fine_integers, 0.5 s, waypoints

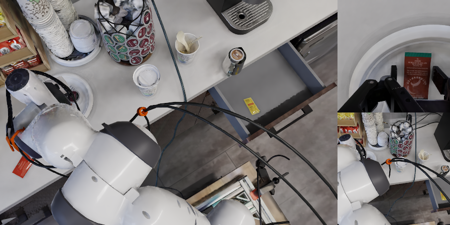R 603 224 16, -2 -1 -100, 65 76 -3, 55. Camera 163 25 1086, 23 -13 -96, -49 -87 0
60327,22440,1556,-10793,-29319,340,5465

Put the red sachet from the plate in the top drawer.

60666,22571,1057,-10447,-29618,37,5464
